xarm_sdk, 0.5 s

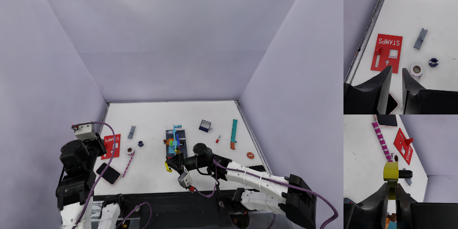R 163 50 210, -11 95 -30, 47 31 83, 11. L 240 358 323, 91 20 -37, 21 -98 -1, 18. Camera -55 41 878, 62 -2 -79, -4 -100 0
right.set_servo_cartesian([163.5, 49.9, 209.7, 109.7, -28.4, 176.7])
right.set_gripper_position(100)
left.set_servo_cartesian([239.5, 358.4, 322.5, -178.7, -68.5, 11.1])
left.set_gripper_position(160)

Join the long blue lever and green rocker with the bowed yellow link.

right.set_servo_cartesian([161.7, 55.8, 229.2, 104.7, -24.7, 181.0])
right.set_gripper_position(0)
left.set_gripper_position(164)
